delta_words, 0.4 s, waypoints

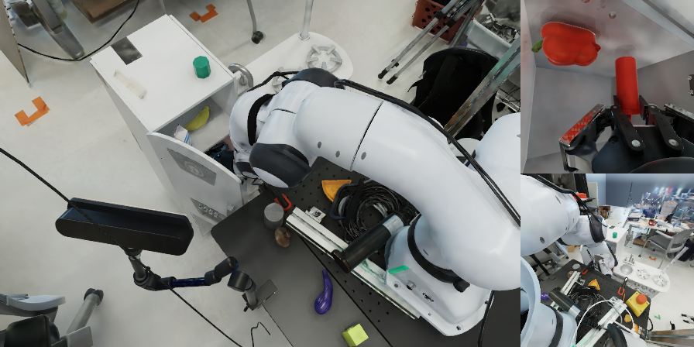R -222 1119 595, -85 45 29, -32 1 -95, 33. Camera 1212, -2 90 44, 100 2 0

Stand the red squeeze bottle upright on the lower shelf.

R right 3 down 14 away 7 cw 2 close 33
